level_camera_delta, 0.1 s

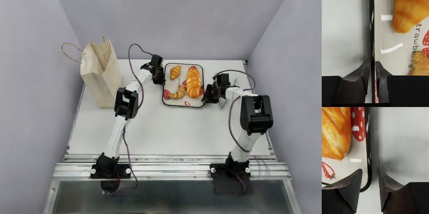R 288 937 590, -27 84 47, 94 34 -9, 28. L 26 930 718, 34 82 46, 93 -36 -6, 8. Camera 963, 1 87 50, 100 -1 0

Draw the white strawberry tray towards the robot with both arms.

R500491504502500501500 L497508493496500501492
